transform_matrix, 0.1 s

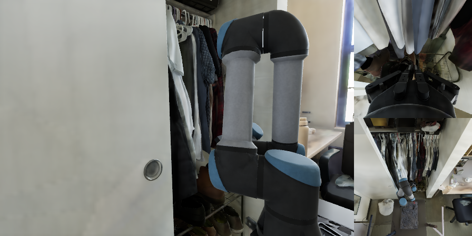R 404 -167 61, 70 6 -71, 12 -99 3, 8. Camera -166 480 403, 80 -59 -11, -60 -80 -3
matrix: 0.700 0.115 0.705 0.404 0.101 -0.993 0.062 -0.167 0.707 0.027 -0.707 0.061; gripper: 0.008

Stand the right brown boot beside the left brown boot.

matrix: 0.689 0.200 0.697 0.419 0.160 -0.979 0.122 -0.063 0.707 0.028 -0.707 0.060; gripper: 0.000
